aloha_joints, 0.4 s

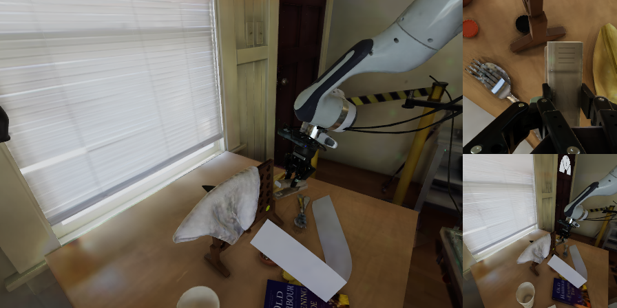R joints -26 24 0 -120 43 142 68, 565 -191 108, 27 36 -90, 79 -62 -1, 34. Camera 424 521 597, 41 -79 -46, -90 -44 -6
[-0.446, 0.418, -0.001, -2.096, 0.758, 2.471, 1.186, 0.39]

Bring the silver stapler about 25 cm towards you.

[-0.538, 0.298, -0.033, -2.242, 0.716, 2.373, 0.950, 0.00]
